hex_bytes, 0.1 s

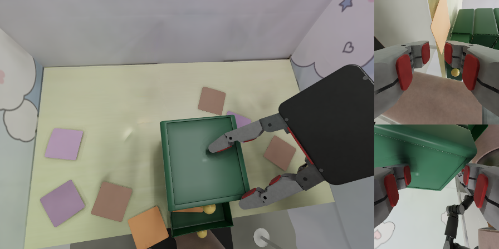R 139 383 5, -58 75 -33, 44 -6 -90, 106. L -29 623 -220, 40 33 86, 13 -95 30, 34. Camera 629, 11 95 28, 99 -12 0

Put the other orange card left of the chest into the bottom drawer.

80080080080080080001281E8128517CC7FB7F39E7
